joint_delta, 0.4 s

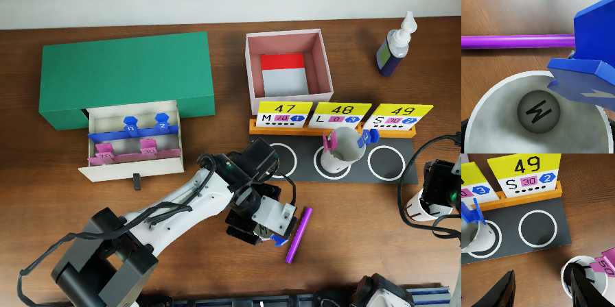R joints -33 54 60 -60 -12 -14, 227 -357 239, 61 -15 -78, -24 -97 -1, 37. L joints -47 100 64 -44 28 71, 176 -51 77, -24 -43 -87, -88 47 0, 82. Camera 26 38 897, 35 -2 -93, -4 -100 1

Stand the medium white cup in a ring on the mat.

R500500500500500500501 L500500500500500500483
